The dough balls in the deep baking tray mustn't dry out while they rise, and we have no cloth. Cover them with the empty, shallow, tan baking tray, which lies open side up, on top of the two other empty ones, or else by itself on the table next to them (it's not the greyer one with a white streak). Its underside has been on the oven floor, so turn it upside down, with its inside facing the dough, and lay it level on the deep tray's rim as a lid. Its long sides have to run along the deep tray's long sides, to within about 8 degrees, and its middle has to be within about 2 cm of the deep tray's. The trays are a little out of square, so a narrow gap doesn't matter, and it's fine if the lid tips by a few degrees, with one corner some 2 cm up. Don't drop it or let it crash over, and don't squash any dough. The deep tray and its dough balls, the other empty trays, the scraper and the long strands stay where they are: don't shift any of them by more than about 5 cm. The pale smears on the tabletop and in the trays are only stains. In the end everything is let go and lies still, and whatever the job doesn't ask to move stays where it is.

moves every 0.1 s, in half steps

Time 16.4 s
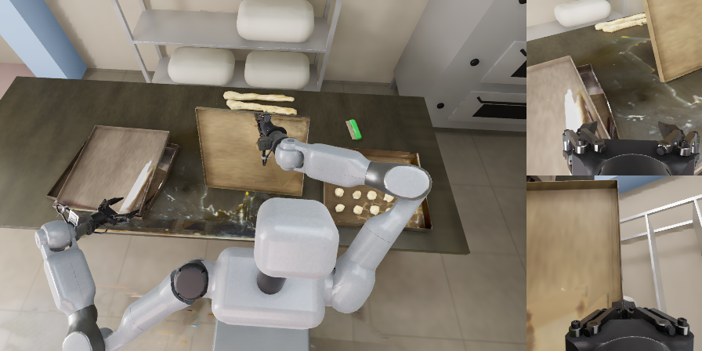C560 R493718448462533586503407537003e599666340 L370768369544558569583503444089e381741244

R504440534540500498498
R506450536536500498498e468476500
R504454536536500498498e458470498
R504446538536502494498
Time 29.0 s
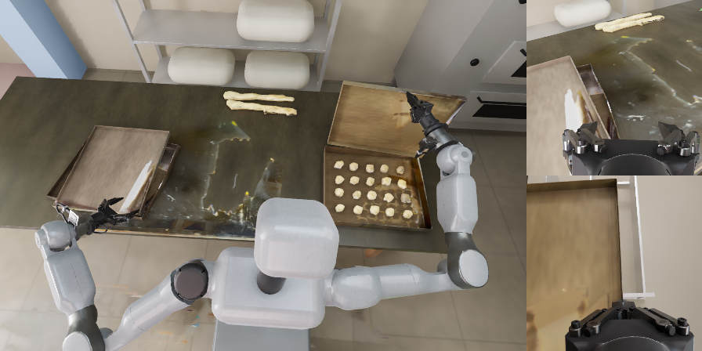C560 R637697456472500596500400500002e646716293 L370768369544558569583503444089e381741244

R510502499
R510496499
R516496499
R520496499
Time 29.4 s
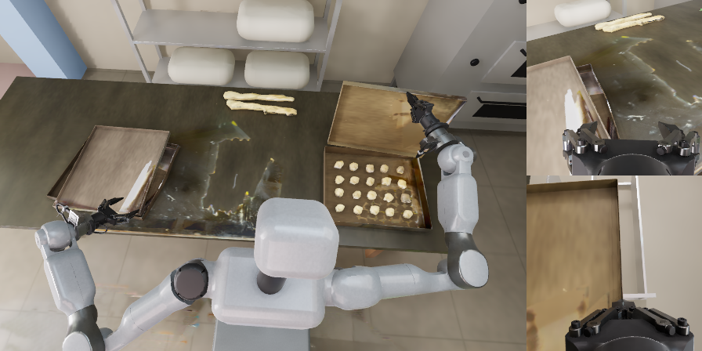C560 R637697456471501596500400500002e646716293 L370768369544558569583503444089e381741244

R522496499
R520498501
R516502503
R514504501
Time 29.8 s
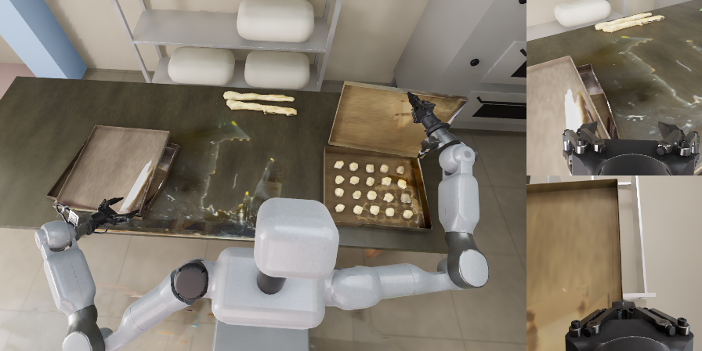C560 R638697456471501596500400500002e646716293 L370768369544558569583503444089e381741244

R512508501
R512508501
R512508501
R512508501
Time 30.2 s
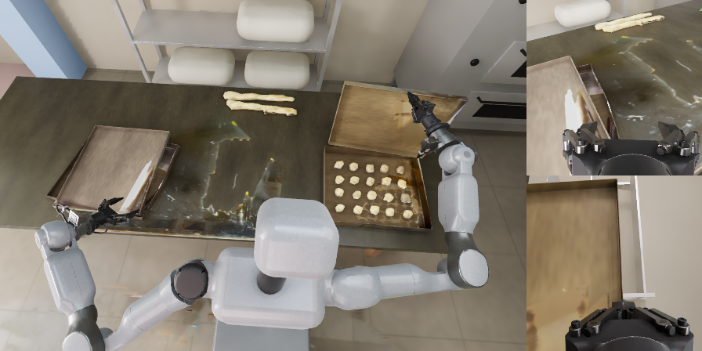C560 R638697456471500596500400500002e646716292 L370768369544558569583503444089e381741244

R512508501
R512506501
R512506501
R512508501
R512508501
R509508485
R506508470496502500498
R503508446494502500498
R500508432492502500498
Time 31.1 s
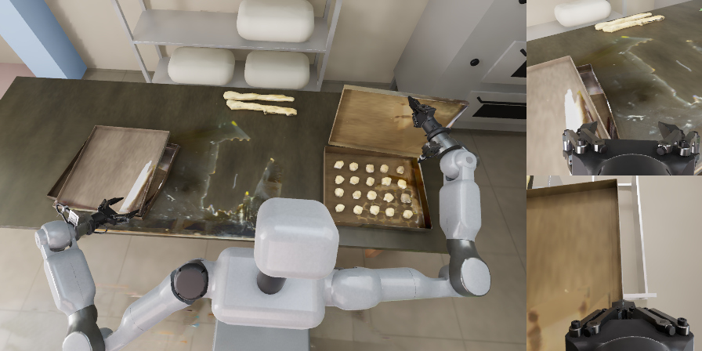C560 R637697449471502596500400502003e647718287 L370768369544558569583503444089e381741244

R503508448494502500498
R501510448494502500514
R498512438492504502505
R498512426492502502500
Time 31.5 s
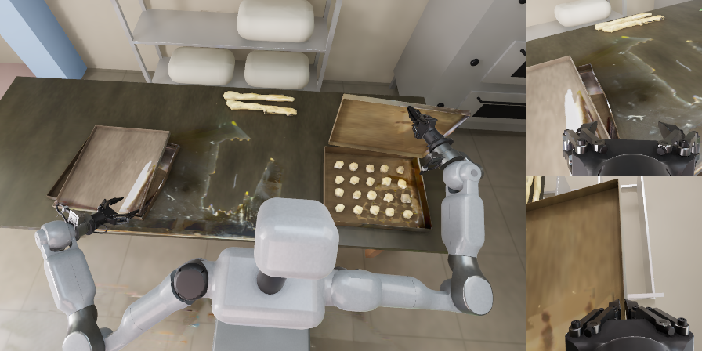C560 R635699437471506596501400507009e646722276 L370768369544558569583503444089e381741244

R501504452
R499508454496502500500
R497514440494502500500
R494518428494502500500
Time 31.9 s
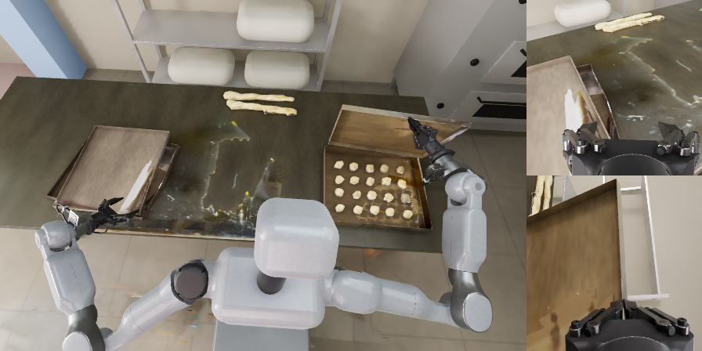C560 R633702426471510595502401511006e645726267 L370768369544558569583503444089e381741244

R500510456
R498514456496502500509
R495520442494502500509
R492524430494502500506
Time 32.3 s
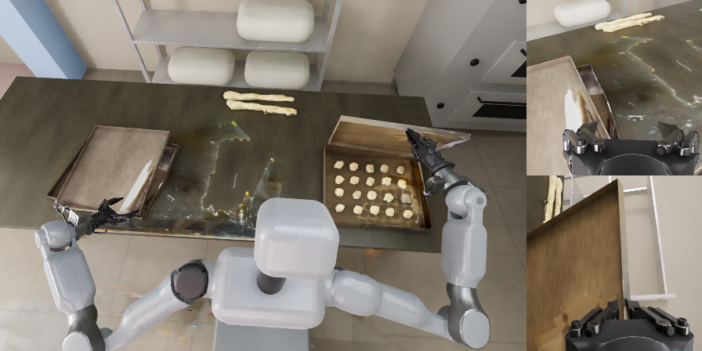C560 R632706415471513595502401515014e642730258 L370768369544558569583503444089e381741244

R498510458
R498514460498502500500
R491522448496500500500
R490526436494502500500
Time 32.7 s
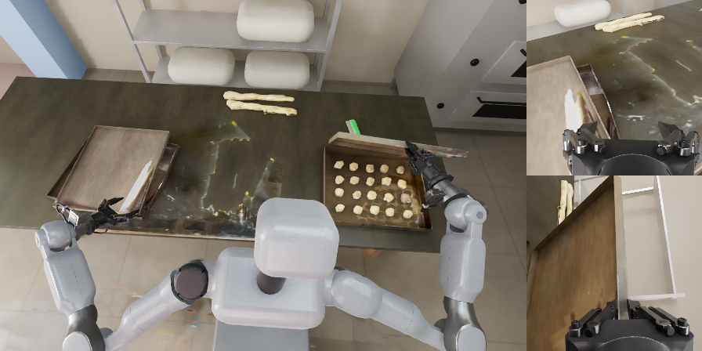C560 R630713406471518594503402519016e639733249 L370768369544558569583503444089e381741244

R496510460
R496512462500502500504
R495522452498502500500
R493532442496502502500
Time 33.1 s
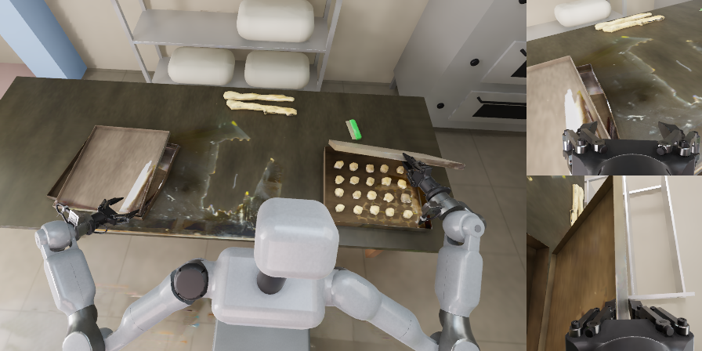C560 R629720397472522594503403524020e634736240 L370768369544558569583503444089e381741244

R498514464
R498514466500502500500
R494526458500502500500
R491536450498504500500
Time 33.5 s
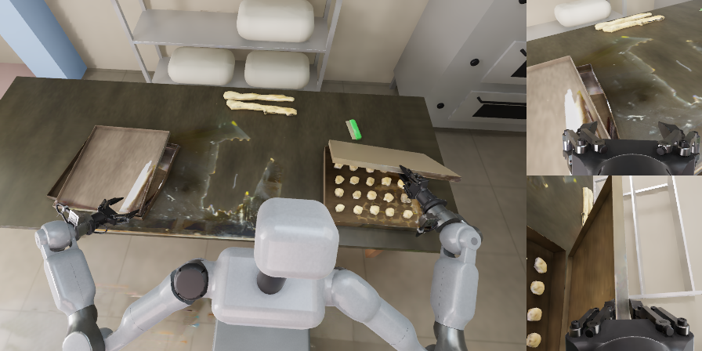C560 R627728389473525593504404527021e628739232 L370768369544558569583503444089e381741244

R496514470
R496516472500502500500
R496528464498502500500
R496542456498502500500
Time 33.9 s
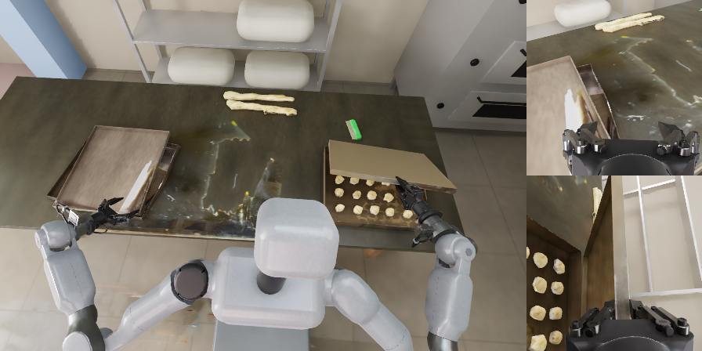C560 R626737382474529592505405531021e622740225 L370768369544558569583503444089e381741244

R499518474
R499518478500502500500
R496530472500502498500
R494546464498504500500
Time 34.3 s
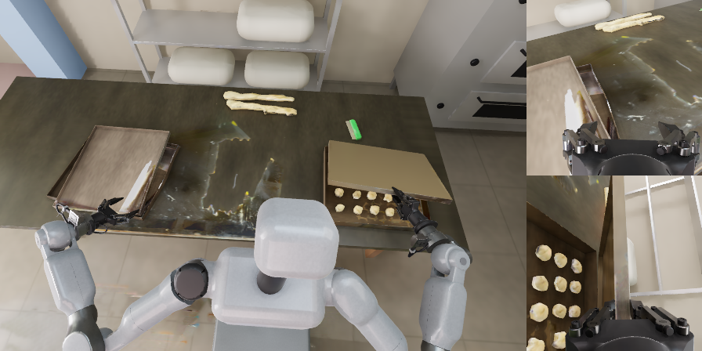C560 R625747375475532591505406534021e616741220 L370768369544558569583503444089e381741244

R497520480
R497520482500502500500
R497534480500500500500
R497550474498502500500
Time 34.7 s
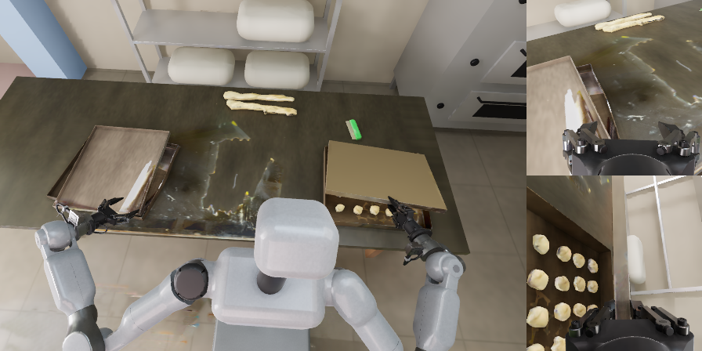C560 R624758371476535590506408538021e610742216 L370768369544558569583503444089e381741244

R499522486
R499522488500502500505
R499536486500502500500
R499552484498502500500
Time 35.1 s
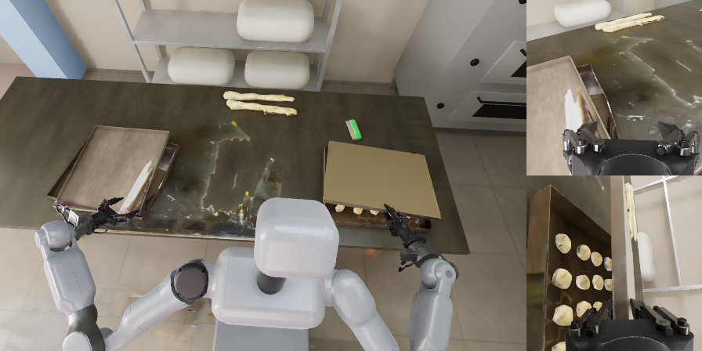C560 R623769367477539589506409541027e606744213 L370768369544558569583503444089e381741244

R500522492
R502522496502502502500
R504530498500502500500
R504536496
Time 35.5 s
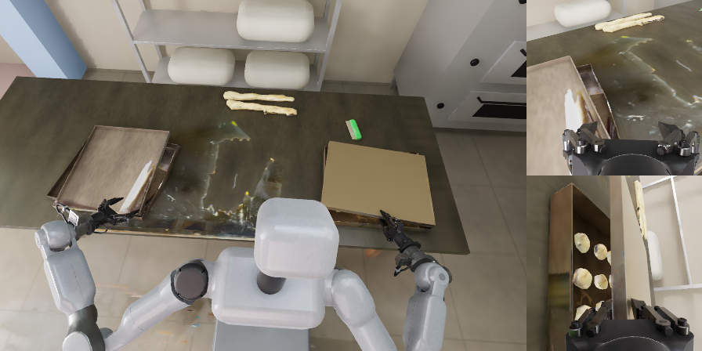C560 R623778364477541588507410544028e604745212 L370768369544558569583503444089e381741244

R506520500502502500500
R506514502502502500505e504492500
R506508502e508486500
R504508502500500500500
